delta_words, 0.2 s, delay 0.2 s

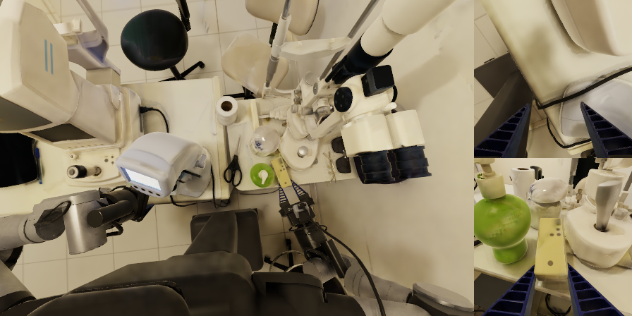R 174 725 -21, -33 32 89, 93 -7 37, 42. L -305 697 -60, 4 99 11, 24 -12 96, 73. Camera 761, -1 99 10, 100 1 0

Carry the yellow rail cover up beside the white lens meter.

R right 25 up 44 near 10 tipaway 15 tipright 7 close 42 L right 0 tipaway 0 open 1
